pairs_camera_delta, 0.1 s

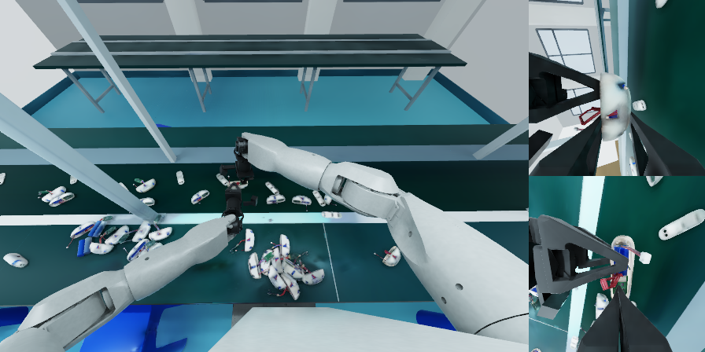R -98 28 790, -13 70 70, -26 -70 66, 0. L -141 53 796, -9 -65 75, -6 76 65, 37. Base. Head 0 54. Camera 791, 0 -58 -81

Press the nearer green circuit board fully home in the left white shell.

R: position x=-1 y=-2 z=-3 rotation rx=+0.5 ry=+1.1 rz=-0.8 | L: position x=+1 y=-3 z=-3 rotation rx=+1.6 ry=+0.8 rz=+0.4 grip=-37 | base forward=+0 left=+0 turn_left=+0.0 | head pan=+0.0 tilt=+0.1
